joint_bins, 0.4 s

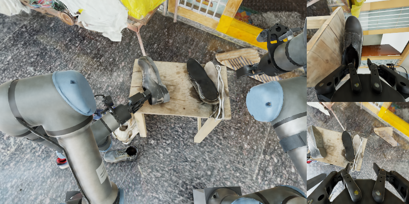R joints -79 -74 -111 -67 90 1, 465 -350 741, 29 4 -96, 15 -99 0, 77. L joints -78 -134 -142 89 28 -82, 459 20 597, 64 -77 -5, -1 -7 100, 44. Camera 134 7 1292, 39 -2 -92, -3 -100 1

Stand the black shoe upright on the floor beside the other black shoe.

128 128 128 128 128 128 225 130 128 126 130 126 129 127
